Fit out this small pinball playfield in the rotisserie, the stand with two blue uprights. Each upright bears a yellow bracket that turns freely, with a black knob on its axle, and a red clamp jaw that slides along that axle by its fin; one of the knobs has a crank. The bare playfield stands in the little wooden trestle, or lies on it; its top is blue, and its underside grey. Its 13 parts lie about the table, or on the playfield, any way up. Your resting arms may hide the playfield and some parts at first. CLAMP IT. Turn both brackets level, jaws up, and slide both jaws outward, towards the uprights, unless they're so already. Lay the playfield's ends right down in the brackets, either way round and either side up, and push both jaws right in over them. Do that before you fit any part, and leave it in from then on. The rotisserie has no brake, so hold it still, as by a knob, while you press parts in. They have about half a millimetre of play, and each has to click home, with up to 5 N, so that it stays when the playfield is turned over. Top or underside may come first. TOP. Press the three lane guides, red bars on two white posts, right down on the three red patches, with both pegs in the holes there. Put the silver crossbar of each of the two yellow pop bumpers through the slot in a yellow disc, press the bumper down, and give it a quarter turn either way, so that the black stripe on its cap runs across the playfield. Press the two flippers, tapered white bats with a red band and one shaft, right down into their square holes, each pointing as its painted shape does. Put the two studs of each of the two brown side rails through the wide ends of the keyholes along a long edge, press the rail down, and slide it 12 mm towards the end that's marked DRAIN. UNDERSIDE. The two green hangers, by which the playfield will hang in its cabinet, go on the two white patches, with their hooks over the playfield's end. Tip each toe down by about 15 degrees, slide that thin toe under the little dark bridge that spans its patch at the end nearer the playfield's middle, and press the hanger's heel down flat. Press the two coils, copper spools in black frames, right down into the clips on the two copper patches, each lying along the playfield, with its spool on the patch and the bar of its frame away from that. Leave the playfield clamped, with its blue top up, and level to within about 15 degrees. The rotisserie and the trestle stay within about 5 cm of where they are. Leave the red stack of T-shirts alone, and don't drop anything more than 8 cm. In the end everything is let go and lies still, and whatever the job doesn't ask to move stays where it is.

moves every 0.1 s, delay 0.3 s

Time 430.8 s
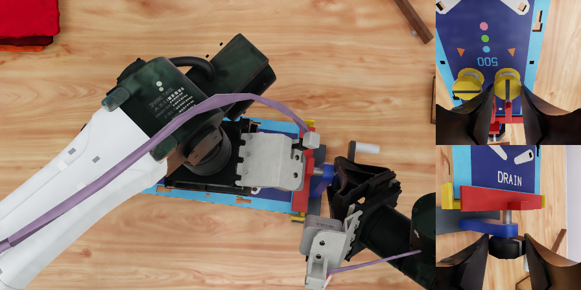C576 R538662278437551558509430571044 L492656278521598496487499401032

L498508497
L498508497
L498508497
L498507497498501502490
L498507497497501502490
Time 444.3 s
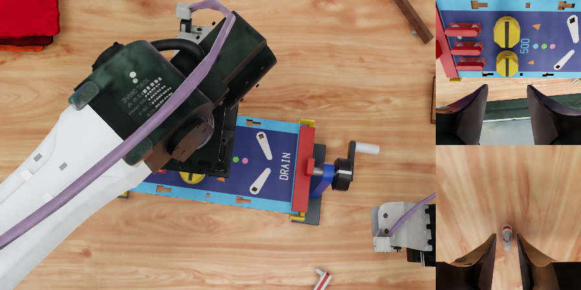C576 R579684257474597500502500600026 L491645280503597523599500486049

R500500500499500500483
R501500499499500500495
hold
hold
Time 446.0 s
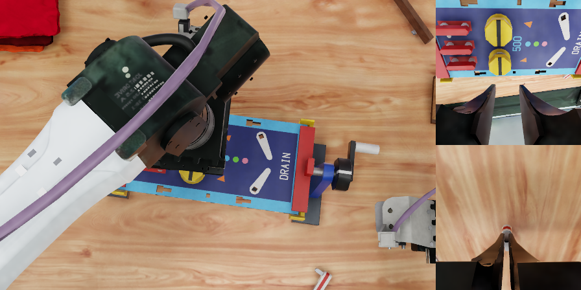C576 R579676259473596501503499600005 L493644280513598517599489490029

R467464502521502510495 L510480491489490476500
R465463504524503512495 L510478491488490475500
R464466504523503514495 L512476491487491474500
R464470505521502516495 L513475490486492473500
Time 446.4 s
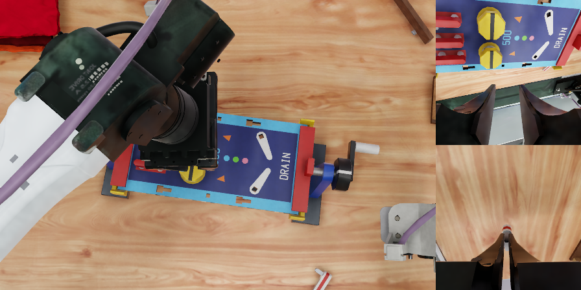C576 R572664259468593518501482598005 L494640279530595511595469502029

R464472507520501518495 L513474490485493473500
R464470510520500519495 L513473490485494472500
R463468512521498521495 L513472490484495472500
R463466513521496522495 L514471489484496472500
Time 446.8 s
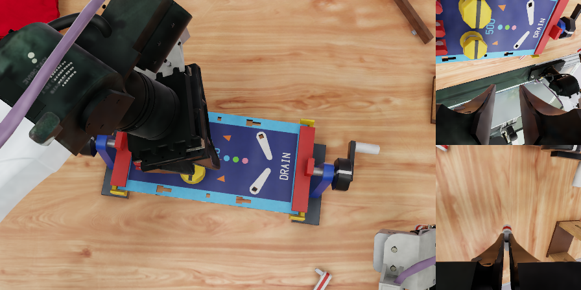C576 R562654258456583536504462592005 L497636277549587503586451514029

R463464513521496522495 L514469489484496471500
R462461513522495523495 L513468489485496471500
R461459513523494523495 L512467489485497471500
R462458514523494524495 L512465490485497471500
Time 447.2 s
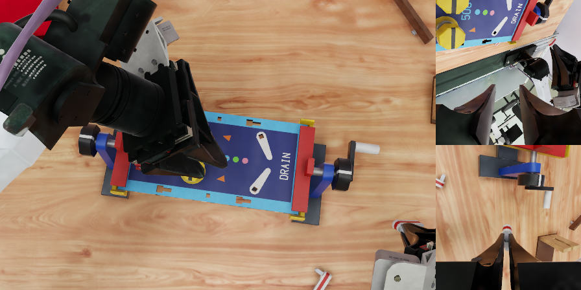C576 R552647258441567545507449585005 L500632276567574494572436527029

R463455514523494524495 L512463490485499471500
R463452513524494524495 L511463490484501471500
R463449513524493525495 L510462490483504471500
R464447512524493525495 L509461490483506472500
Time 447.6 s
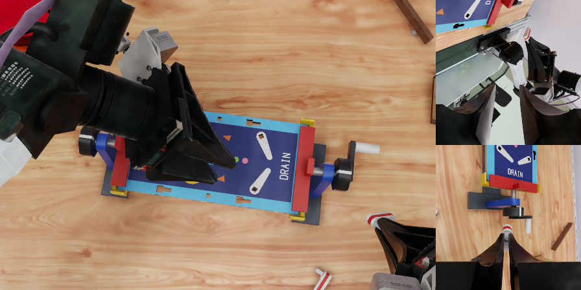C576 R542640259427548549511438577005 L503626274582555488555427540029

R465446512523492526495 L507461489483508472500
R466443510523490526495 L506461488483509473500
R475451507519492521495 L503469490487508479500
R478453506517492520495 L500474491493507485500
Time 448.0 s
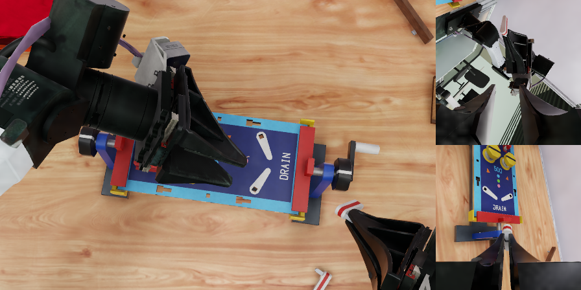C576 R533633260417529548516431570005 L506620273591536481541423549029

R479457503516491518495 L498477492497506490500
R479460501516491518495 L497483492499505493500
R485466500513493514495 L497487492498504495500
R488467499512494514495 L497489492499503496500
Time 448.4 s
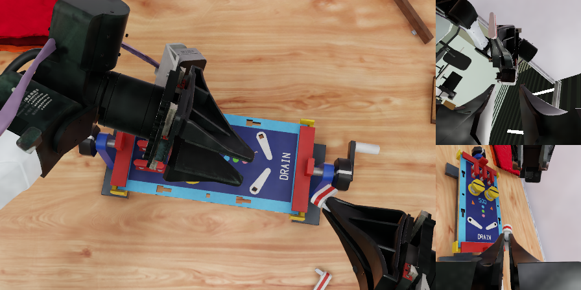C576 R526625262410511542521426564005 L507616272595520475531422555029

R491466499512495513495 L497491493499502497500
R491470499511495512495 L497494494
R492474499510496511495 L498497496
R493475498509497511495
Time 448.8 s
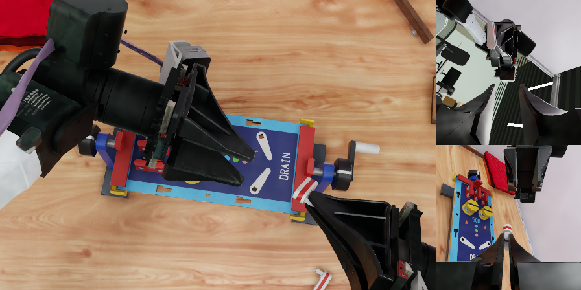C576 R522620263407500536523424561005 L507613272595517473530422555029

R493475497509497510495 L500503500
R494475498509497510495 L501504501
R496477498508498509495 L501503501
R498481498507499508495 L501502501
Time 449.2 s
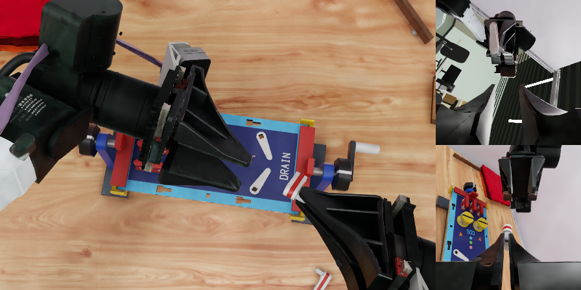C576 R519617263405493531524423559005 L507612270595515472529422555029

R501483497506500507495 L501502502
R502484497506501506495 L500502502
R502486498505501506495 L500502502
R502487498504501505495 L501502501
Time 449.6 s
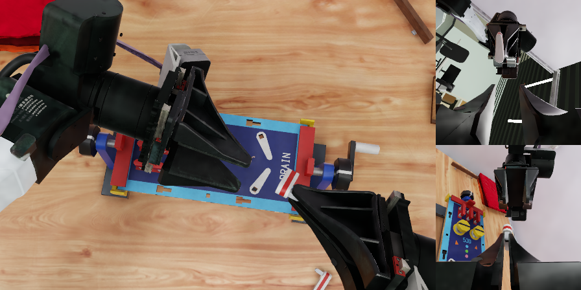C576 R517615263405490528525422558005 L507612270595515472529422555029

R502488498504501505495 L501502501
R502489498504501504495 L501502501
R501493499503501503495 L500501502
R501496501 L500501502
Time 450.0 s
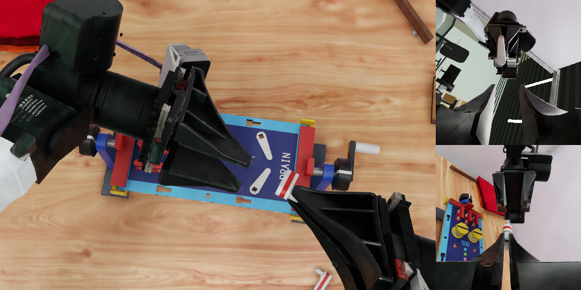C576 R517614262405487527527422557005 L507612270595515472529422555029

R501498502 L501501501
R501500503
R501501503
R501502503
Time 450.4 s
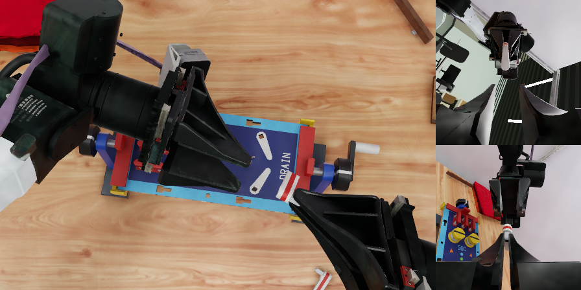C576 R518612261405483526529421554005 L507612270595516472529422555029

R500502502
R500502502
R500502501
R500502501
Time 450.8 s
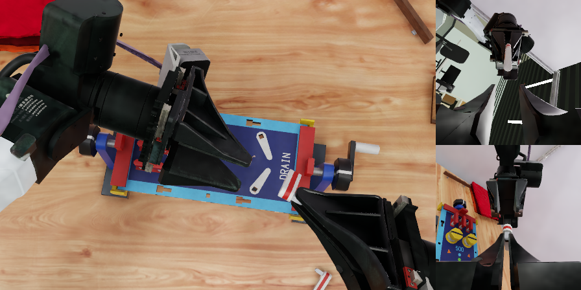C576 R518611262405483528530421554005 L507612270595516472529422555029

R500502501
R500502501
L508501498501501501500
L515501496
L517501496
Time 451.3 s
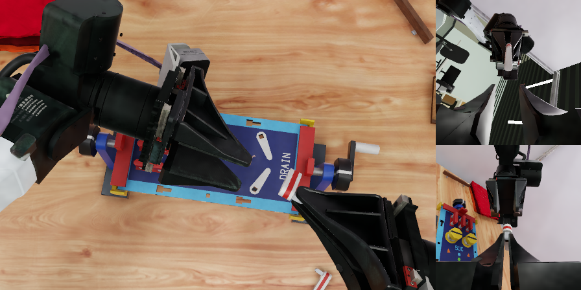C576 R518612262405483528530421554005 L507612270595516473529422555029

L518501496
L516502499
L514504501
L510505502
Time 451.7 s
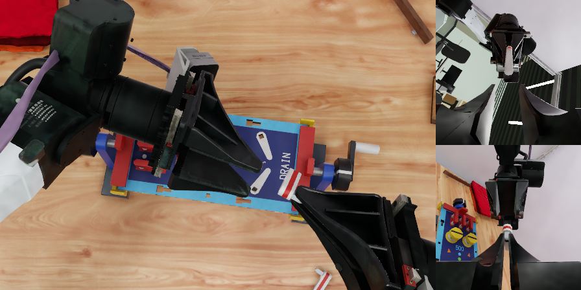C576 R518612262405483528530421554005 L510612268594517471531422554029

L510507502
L510508501
L511508500
L512508499
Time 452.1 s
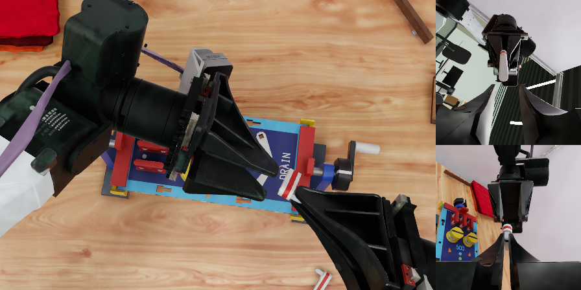C576 R518612262405484528529422555005 L513611268595517472530421554029

L509507500
L506507502
L503507502
L503507502
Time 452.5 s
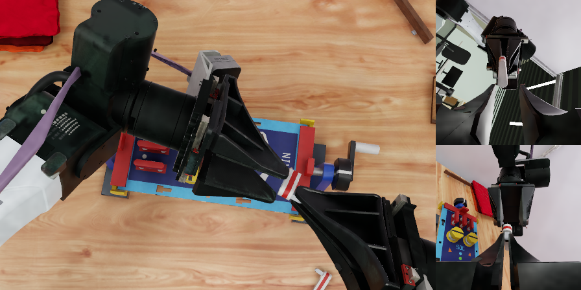C576 R518612262405484528529422555005 L516612267594517472530421554029

L502507502
L502507502
L502507501
L502505501
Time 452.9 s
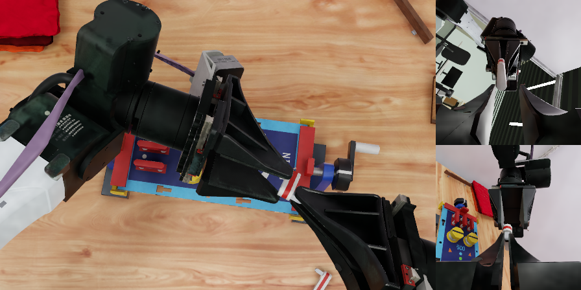C576 R518612262405484528529422555005 L516612268595517472530421554029

hold
hold
hold
hold
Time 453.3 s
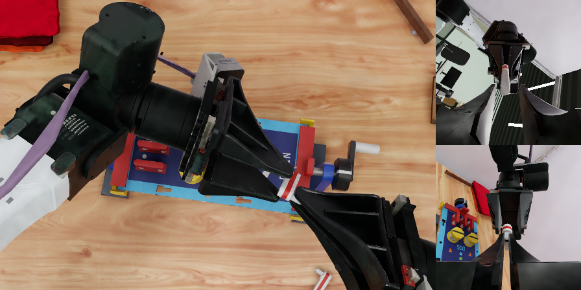C576 R518612262405484527529422555005 L517614268595517472530422555029

hold
L500499499501500500471
L499499500501500500471
L499499499501500500481
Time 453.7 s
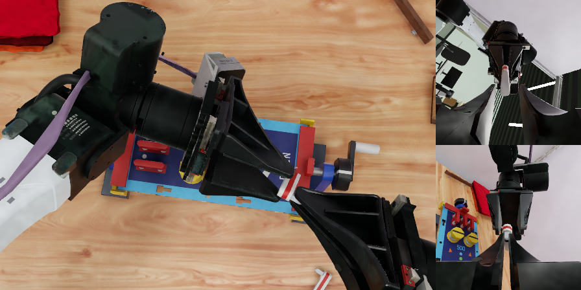C576 R518612262405484527529422555005 L517614268595517472530422554024

L499498500501500500490
L500498500501500500490
L500498500501500500490
L500498500
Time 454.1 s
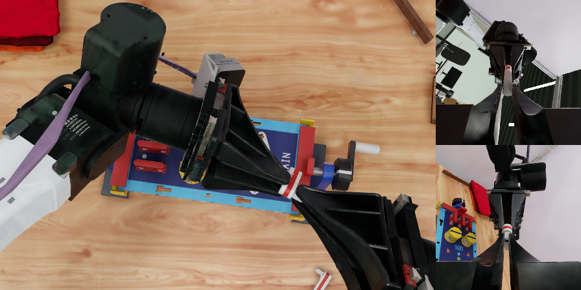C576 R518612262406483528530421554005 L517614268594517472530422554011

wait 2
L500498500
L500498500
L500498500
L500498500
L500498500
L500498500
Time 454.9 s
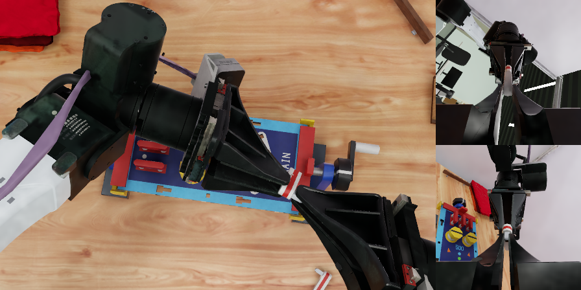C576 R518612262405483528530421554005 L517614268594518472531422554012

L500498500
L500498500
L500498500
L500498500
R500500500500500500514 L500498500
R500500500500500500514 L500498500
R500500499500500500513 L500498500
hold
R501498501
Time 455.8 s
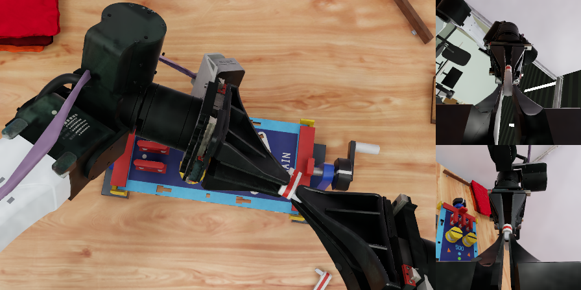C576 R517613262405484527529422555016 L517614268594518473531422554012

R501498501
R501498501
R511499497
R522502495
R530505491
R533511487
R530527488492499497500
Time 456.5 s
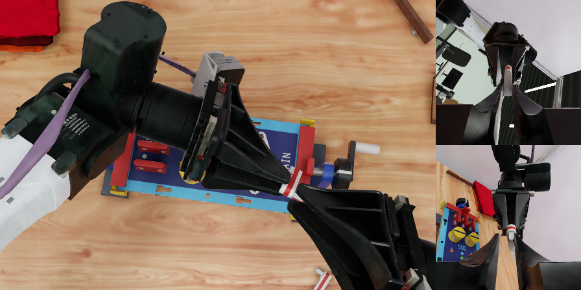C576 R519612262405484528529421554018 L517614268595518473530421554012

R528540492488501496500
R518538494488500497500
R511545500485504496500 L499504500506499504490
R506549506483507495500 L499509502512497508490
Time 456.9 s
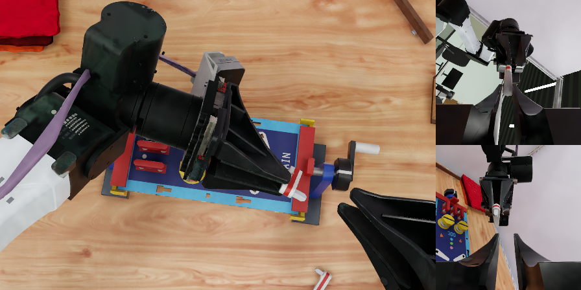C576 R532612260408482534533419548018 L517614268595518473530421554012

R505546509484508495500 L499509502512497508490
R508552514484512491500 L499515503515495512490
R511555518484514487500 L497521503517495515490
R513559520484516483500 L497524504520495518490
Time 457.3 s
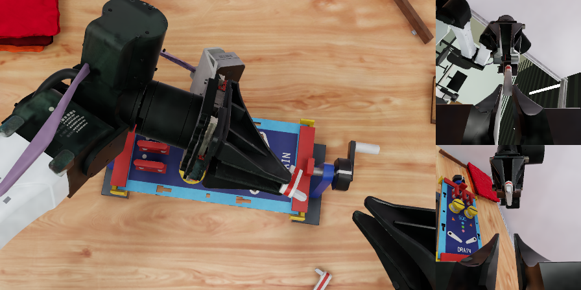C576 R535621260409490539532423555018 L517614269594523476532417546012

R515559520484517480500 L496524505523497519490
R515556519485517478540 L495526504523500521490
R517553519486516477540 L493527504522502522490
R517547518489514475535 L493530505521504523490
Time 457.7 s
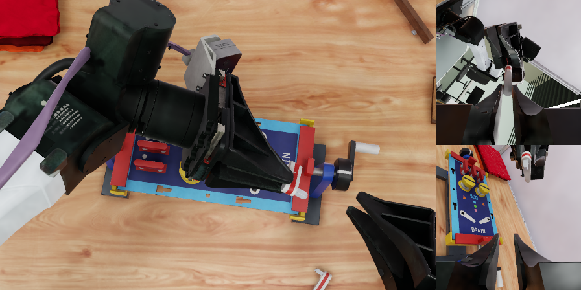C576 R537633264413505549530426561018 L518617270592536484540415534012

R518542517491512474508 L492536506519504525490
R516537515493509473505 L492542507518505527490
R516533515494507473500 L491544507517505528490
R513521511498505480500 L491541507517505528490
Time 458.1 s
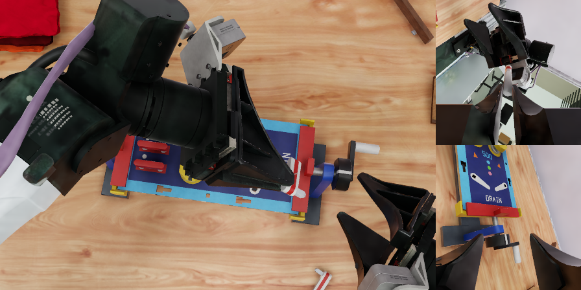C576 R540650269425534556520431569063 L518618270584554493554416508012

R510510508500504487500 L490539507518505527490
R506500505503502493500 L489537508518505527490
R503495504504501497500 L488537508519506527490
R501493504504500498500 L488536510518506527490
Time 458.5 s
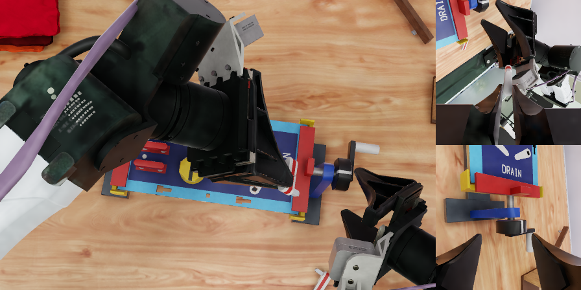C576 R543659271436552556511433574063 L518624271572570501569429490012

R499493503503499499500 L487535510518507528490
R499494503 L487534510517508528490
R498495502 L486533510517509529490
L485532510516510529490
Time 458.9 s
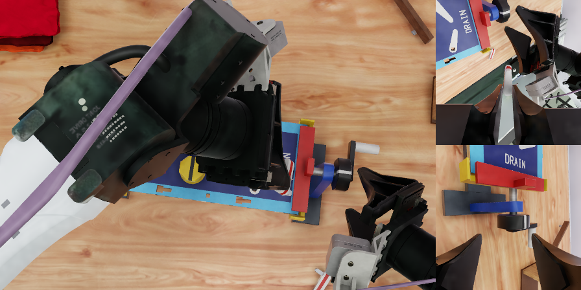C576 R544658272437551559510431571063 L518628272558581510580446472012

L484532510515511530490
L483532510515512530490
L482534509514512530490
L482538508512510527490
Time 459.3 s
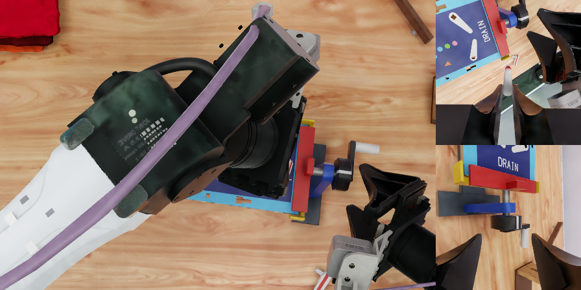C576 R544657272437551559509430571063 L518632273544588519584468456012

L483539508509507522490
L485538508506504518490
L486537508504502515490
L490532508503501513490
